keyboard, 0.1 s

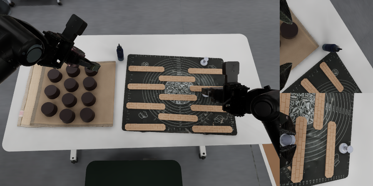R 329 795 344, -3 85 52, 100 1 5, 21. L -181 694 428, 32 86 39, 78 0 -63, 79. Camera 854, 2 93 38, 100 -2 0

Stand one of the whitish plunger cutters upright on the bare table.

R> r2 w1 x11
